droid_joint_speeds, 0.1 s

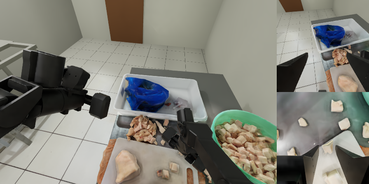R joints 19 121 88 -48 7 41, 412 -115 22, 17 -7 -98, -39 -92 0, 36. L joints -1 69 74 -44 1 -1, 354 223 293, 78 -2 -63, -1 -100 1, 86. Camera 143 -25 605, 65 28 -71, 40 -92 0

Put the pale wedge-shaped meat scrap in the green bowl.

[0.00, 0.01, 0.03, -0.03, 0.02, 0.05, 0.64, 0.00, 0.00, 0.00, 0.00, 0.00, 0.00, 0.00]
